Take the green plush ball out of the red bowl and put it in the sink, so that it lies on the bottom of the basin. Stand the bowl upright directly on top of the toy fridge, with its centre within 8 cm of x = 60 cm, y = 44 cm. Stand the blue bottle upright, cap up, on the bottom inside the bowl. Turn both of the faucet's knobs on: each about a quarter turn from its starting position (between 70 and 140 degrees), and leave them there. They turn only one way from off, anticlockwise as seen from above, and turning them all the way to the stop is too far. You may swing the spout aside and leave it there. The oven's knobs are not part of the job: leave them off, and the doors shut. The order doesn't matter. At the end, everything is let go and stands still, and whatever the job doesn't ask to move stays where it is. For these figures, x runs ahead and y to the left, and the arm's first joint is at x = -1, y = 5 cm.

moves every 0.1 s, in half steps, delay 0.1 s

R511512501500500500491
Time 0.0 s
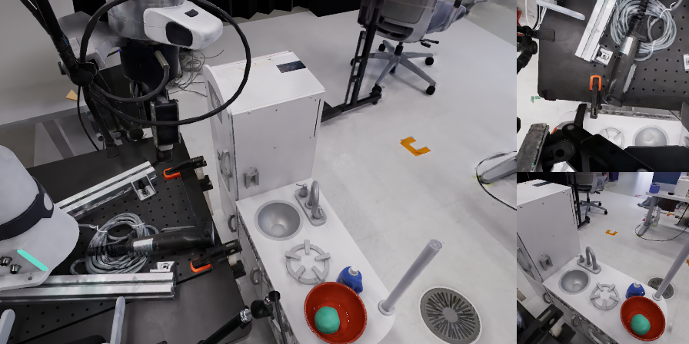C549 R460595344486598484453508588088e359495323

R523526501499502498491
R555560502499504498493
R582592500497506497500
R605622495495508497500
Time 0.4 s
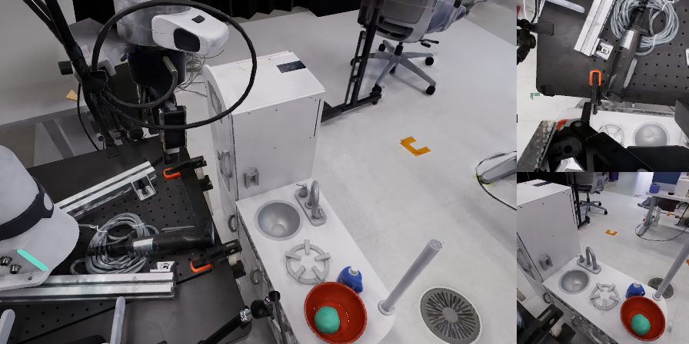C549 R464599345488598485453508588079e364493324

R620642490494510500500
R630652487494510500500
R640654486494510500500
R644654485494510500500
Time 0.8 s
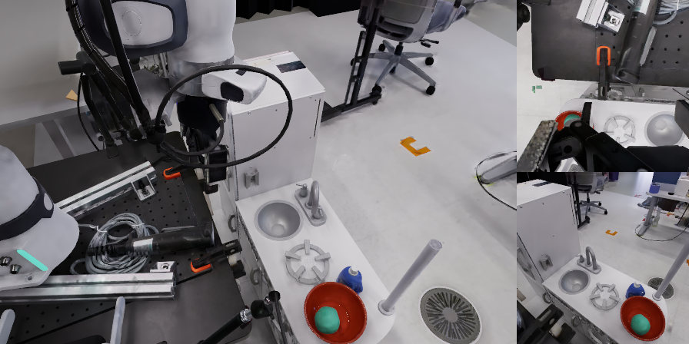C549 R478618345491598485456510589079e388488331

R645656483493510498500
R647660480493510498500
R646662478493510496500
R644662477493510496500
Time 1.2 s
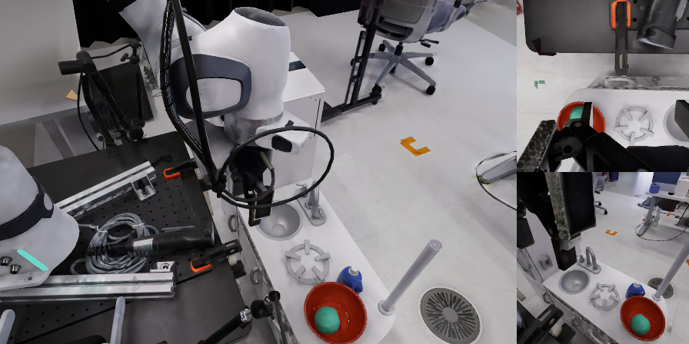C549 R496639343491598484460512591079e420492338

R643664475492510494500
R642664471494510494500
R641664468494510494500
R639666464493510492500
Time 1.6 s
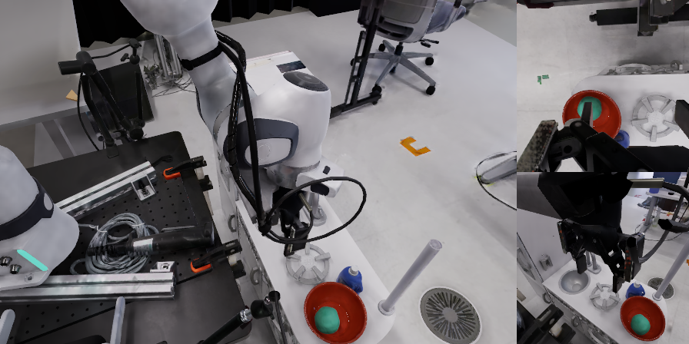C549 R513662341492598482465514592079e446507343

R638666460493510492500
R636668459495510491500
R632670460495510491500
R619668464497508490500
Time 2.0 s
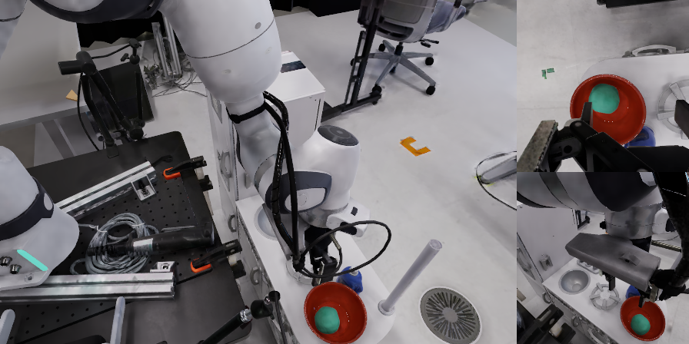C549 R529684335494598480469517593079e463528344

R605664468497508490500
R582646479498508492500
R565628486498506494500
R548594494500504494500
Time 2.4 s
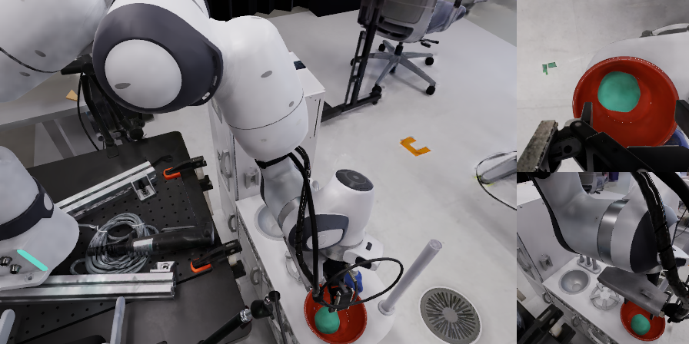C549 R540706330495598478471519594079e472550343

R539564497500504494500
R531534499501504496500
R527514500501504496500
R523504499
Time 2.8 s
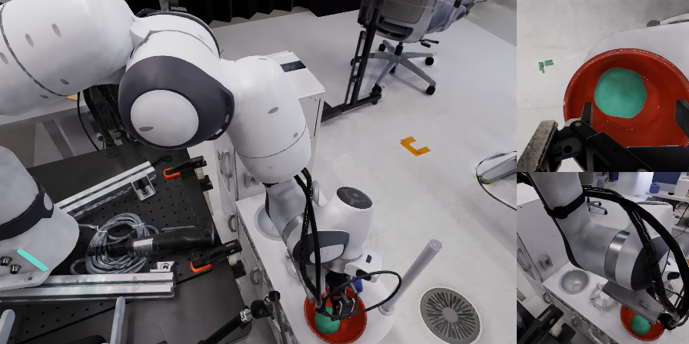C549 R543717330496597478471520594079e474562343

R518500499
R514500498
R510502497
R508502498
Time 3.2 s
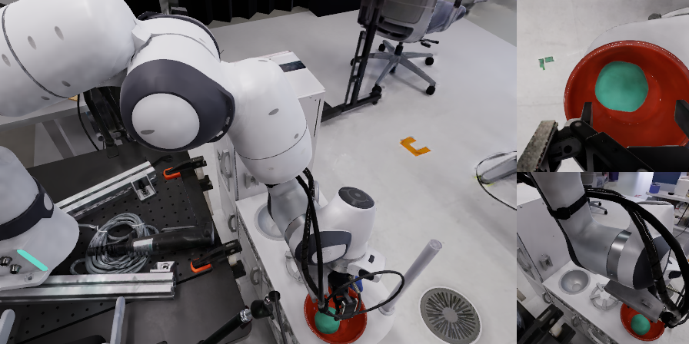C549 R545717330497598478472520594079e474563343

R503504497
hold
hold
hold
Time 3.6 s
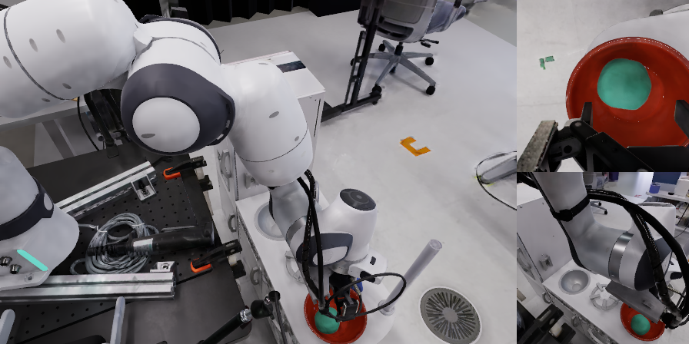C549 R546717329498598478473520594079e475564342

hold
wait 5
R498508499
R496520495
R493548485
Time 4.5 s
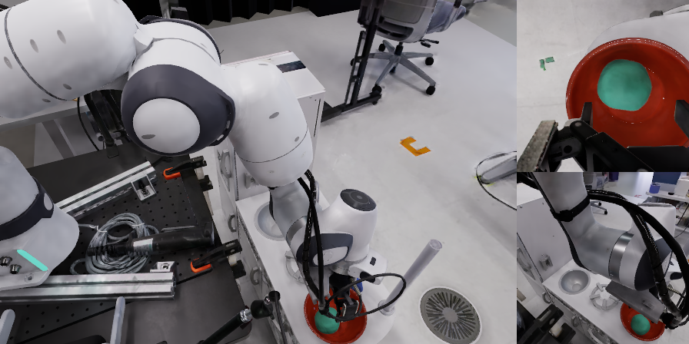C549 R546717329497598478473520594079e475565342

R493576477
R496586474
R501590477
R509570483
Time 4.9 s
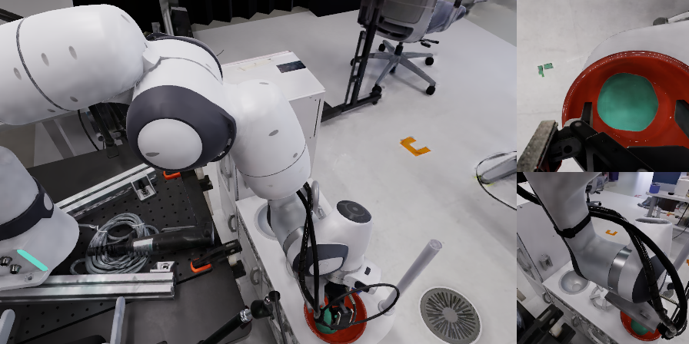C549 R543726327495597478474520594079e475570341

R514552490
R518530497
R518516499
R515508500
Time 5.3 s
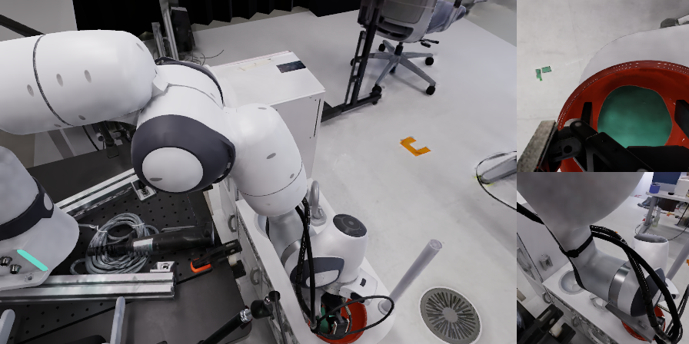C549 R543733325495597478474520595079e474578340

R512504498
R508504500
R506504498
R504504499
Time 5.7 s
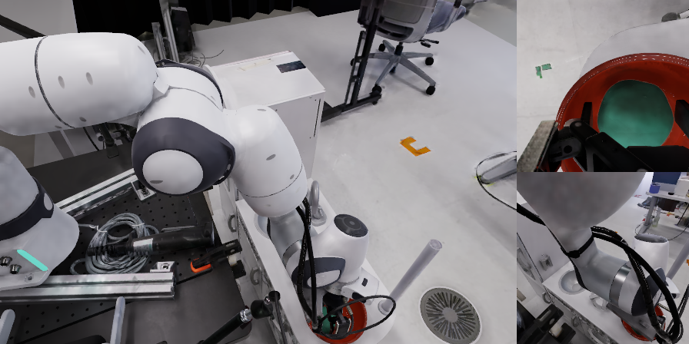C549 R544733325496597478475520595079e474579340

R504504499
R504504499
hold
hold
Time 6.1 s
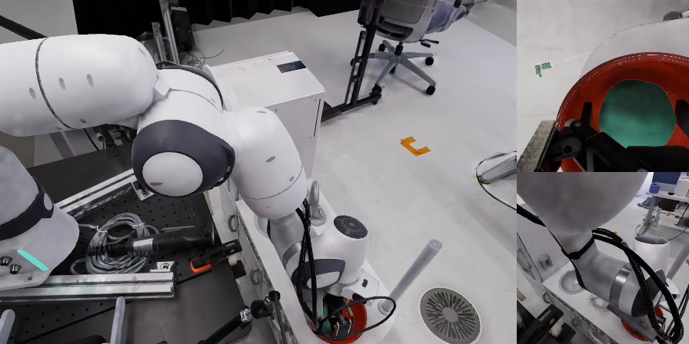C549 R544734325497598478474520594079e474580339

hold
hold
hold
R498498501500502500460
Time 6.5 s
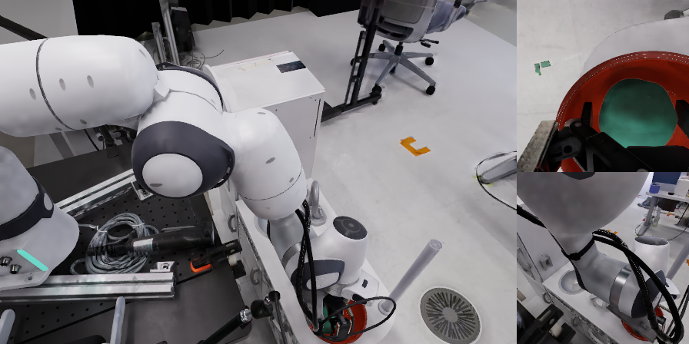C549 R544734325497598478473520594079e474580339

R498498501500502500460
R498498501500502500460
R498498501500502500460
R498498501498500501460
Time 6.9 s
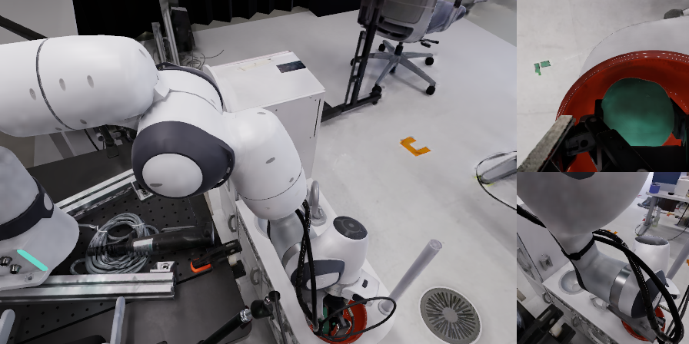C549 R545734325497598479474520594058e474580339

R498498501498500501460
R498498501498500501460
R498498501498500501460
hold
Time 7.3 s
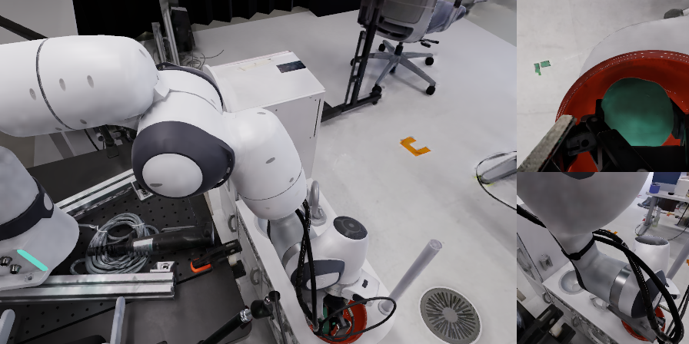C549 R545734325497598479474520594057e474580339

hold
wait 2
R498484499
R497470497
R497428497
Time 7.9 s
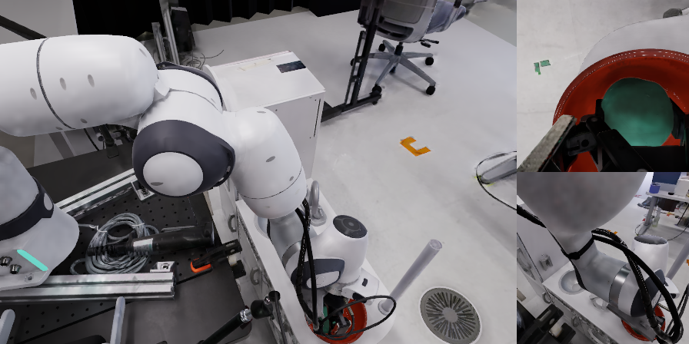C549 R545734325498598478473520594057e474579340

R493388498
R486364515502508501490
R474352533505510503490
R455380570508518506490
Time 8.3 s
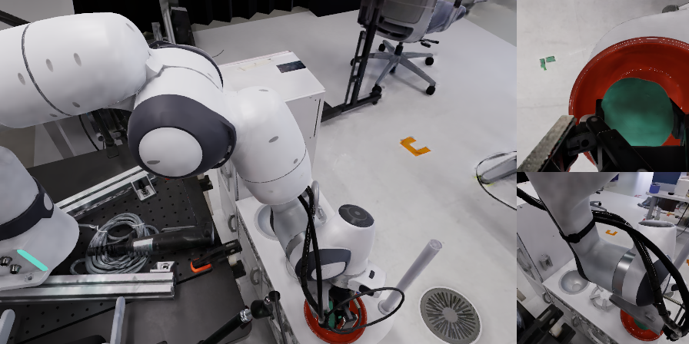C549 R547723326499598478474521594057e475570341

R436412605512526507490
R421456637516534510490
R414488656517538509490
R416508662517540509490
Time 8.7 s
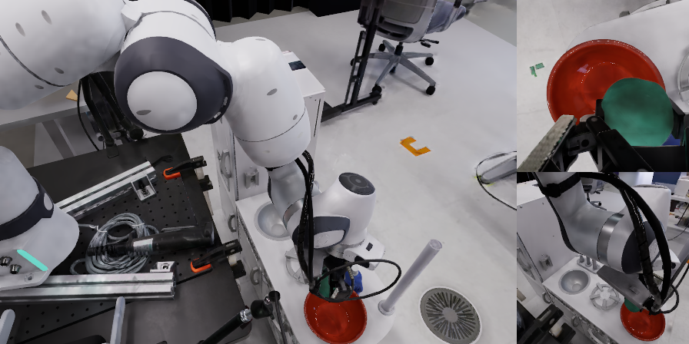C549 R542711341496599484486515598057e473557345

R421516660519540509490
R431516657519540507490
R438518655519542507490
R444522653518542505490
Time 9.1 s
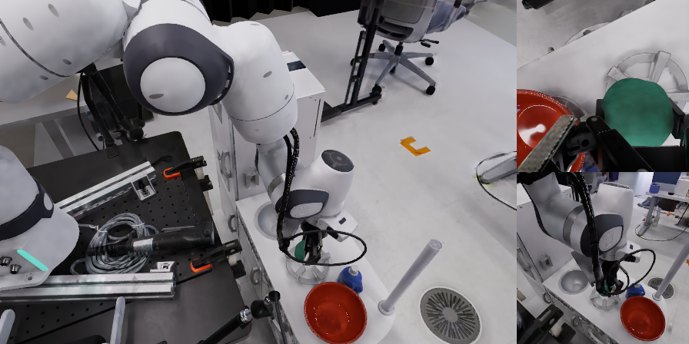C549 R531714367489599495505505600057e472556353

R447530654518542503490
R451546653518540503490
R456562651517538501490
R469590639515532502490
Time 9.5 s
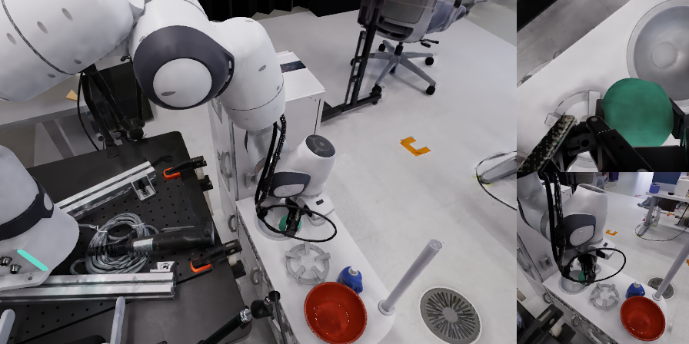C549 R521718391486599506524497597057e470560360

R482616627513528500490
R499632599510522499490
R511642576508516498490
R522632550507512496490
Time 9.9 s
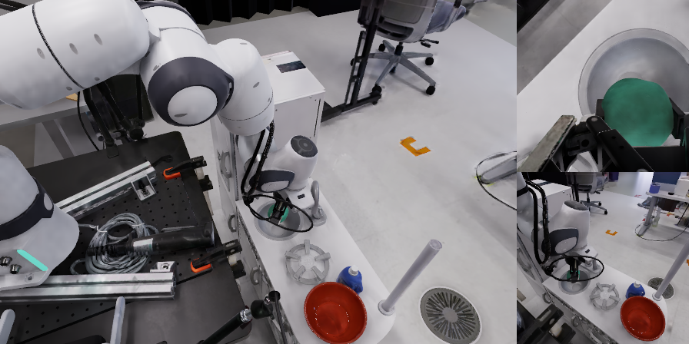C549 R514732408485598512535494593057e468573367

R526618532505508496490
R527588519505506496490
R526562515504506499490
R522534512
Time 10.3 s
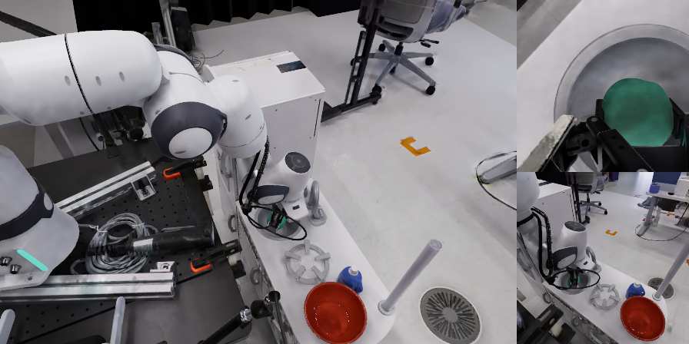C549 R514748412487598514537492592057e464591368

R521516513
R516506512
R512502511
R507502508
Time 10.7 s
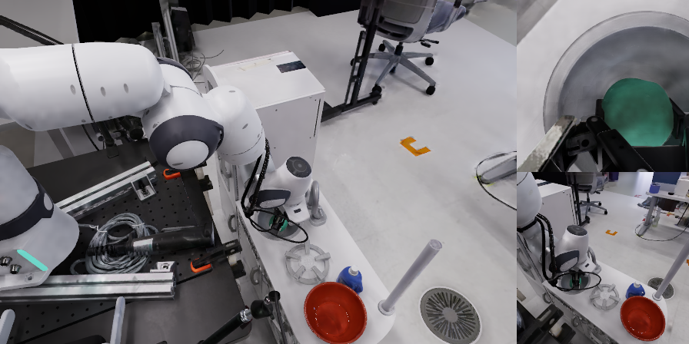C549 R516751413488598514538491592057e463596368

R504502507
R504502505
R503502503
hold
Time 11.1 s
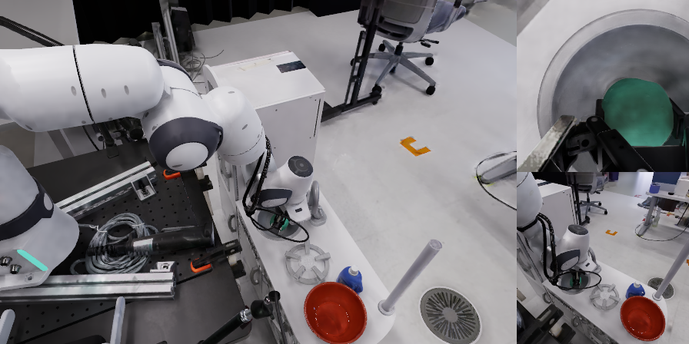C549 R517751414487598515539491592057e462597368

hold
hold
hold
hold
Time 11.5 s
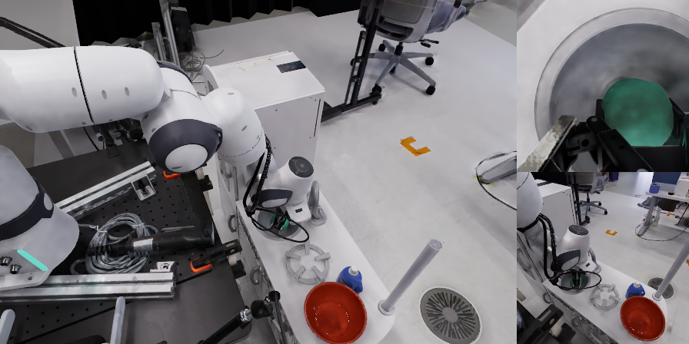C549 R517751414487598515539491591057e462597368

hold
R499498498500500500518
R499498498500500500518
R499498498500500500518
R499498498500500500512
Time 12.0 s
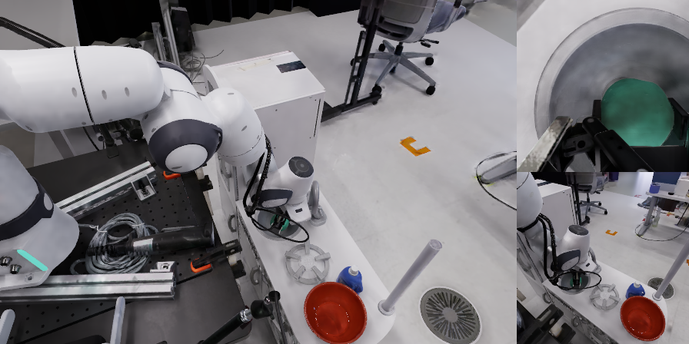C549 R517751414487598515539491591066e462597368

hold
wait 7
R498484501
R499470502
R501440510502502499500
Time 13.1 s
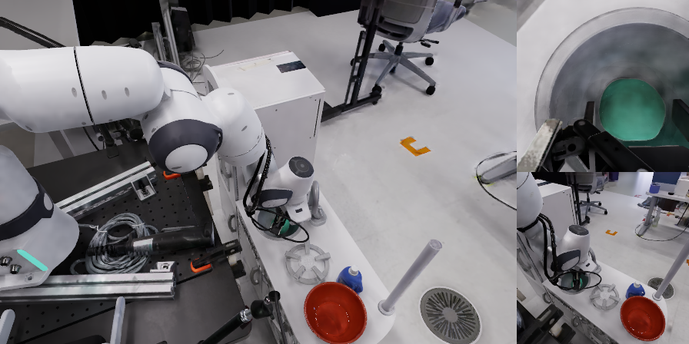C549 R517751414487598515539491591074e463596368

R503412516504506501500
R507412531511516503500
R508422541516524505500
R514438559523536508500
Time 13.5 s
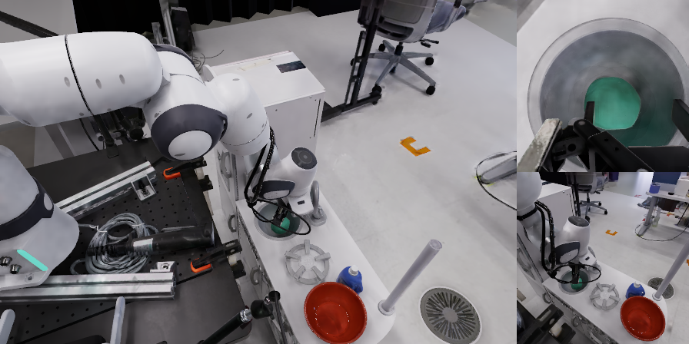C549 R519742418487597520543488589074e465589367

R518454572530546510500
R520466578532550509500
R523474577532550509500
R524484564527544506500
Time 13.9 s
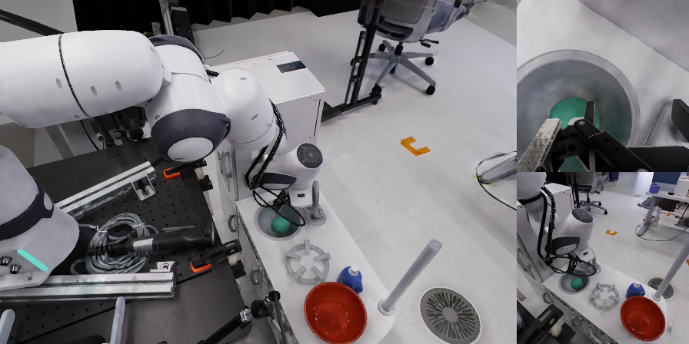C549 R522733430488592537562478576074e468586364

R523492554522538504500
R520502538515528502500
R519508528511522501500
R517512514506516498500
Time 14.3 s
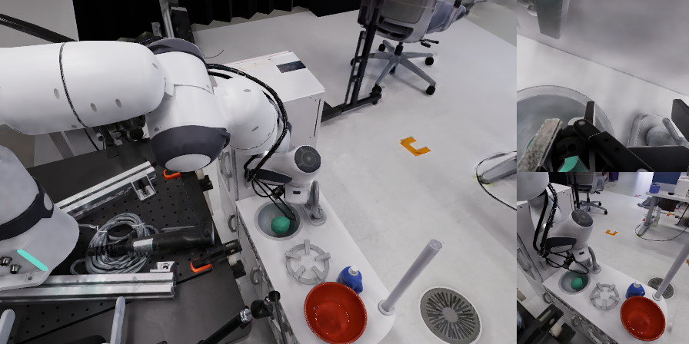C549 R523729438491587549574473562074e468587361

R516514505503512497500
R515516502501508498500e491518511
R515514500501506498500e491518513
R515514500
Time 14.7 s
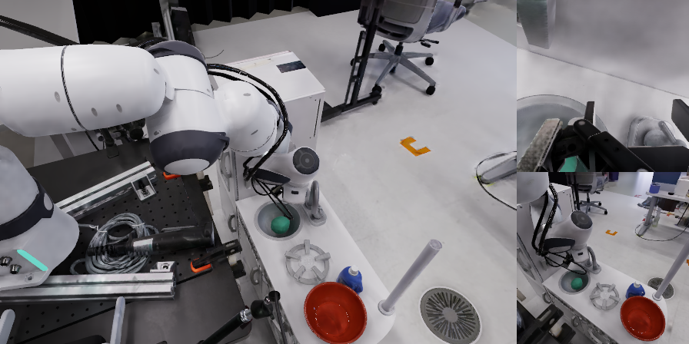C549 R523729439493586551577472557074e468588361

R512514498
R510516499
R506514498
R504508499
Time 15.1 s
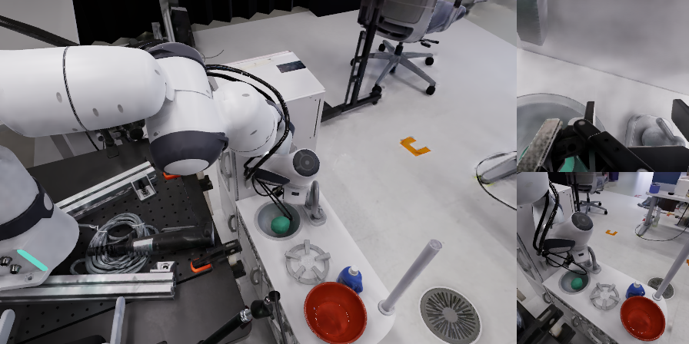C549 R525730439494585552577471556074e468589361

R502504499
hold
R501498498
hold
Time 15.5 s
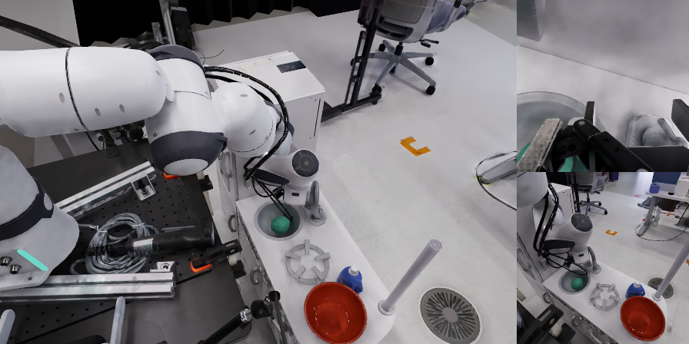C549 R525731439495586551577471557074e467590362

hold
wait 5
R500508500500500500514
R501520502500500500514
R502534506500500500512
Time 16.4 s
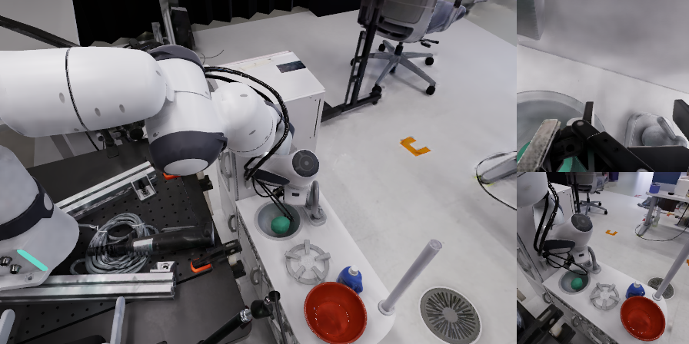C549 R525731439495586551577471557080e467591362

R505546509
R504546507499498498500
R504540505499496496500
R502528499498492492500
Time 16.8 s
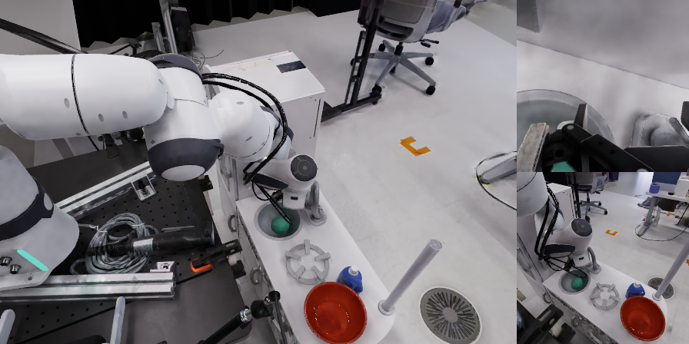C549 R525736439496586551577470556088e465595363

R501518496497490490500
R500512485495486485500e498500507
R501510477494484481500e503492503
R499510469493484477500
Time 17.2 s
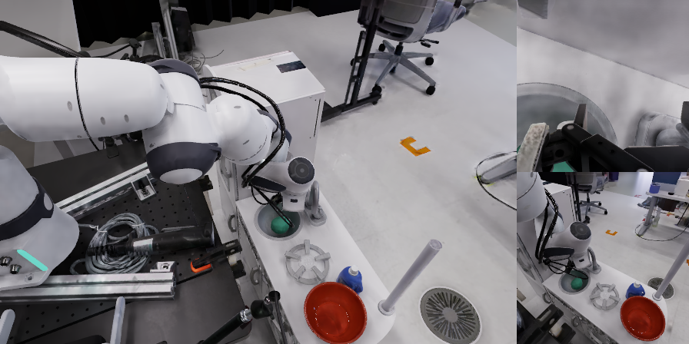C549 R525738438498586550573467560088e464597364

R495508462490482476500
R498506459490482474500
R499502456490480474500
R504498457490480476500
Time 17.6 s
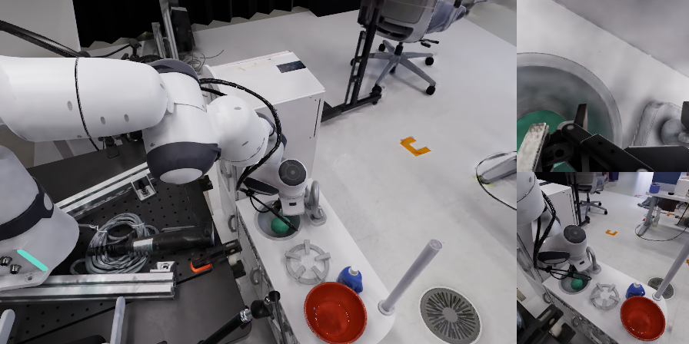C549 R526741434506588546562460567088e464597363

R507494462490478476500
R512490469491480478500
R514486477492480480500
R516486483490482482500
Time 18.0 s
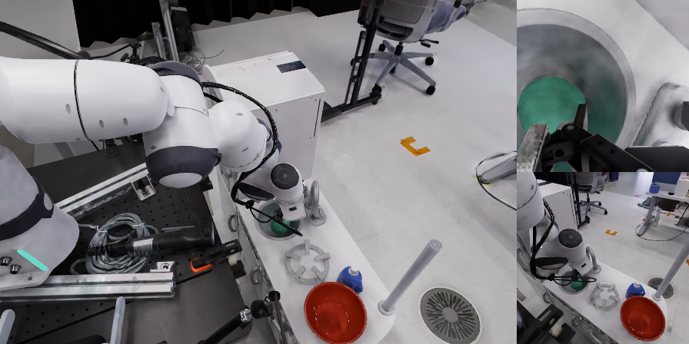C549 R528742427513590542550457575088e465597362

R518486484491482484500
R514486485492484486500
R510488486492486488500
R506488492494490494500
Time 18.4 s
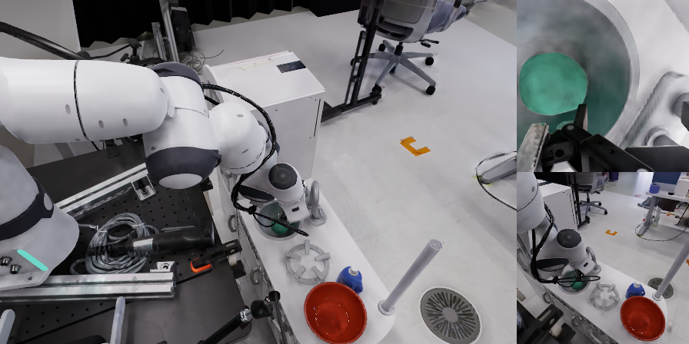C549 R531741425518590540542456580088e465597361

R501488498495492497500
R493482490491492499500
R487476483487490500500
R477466467478486503500
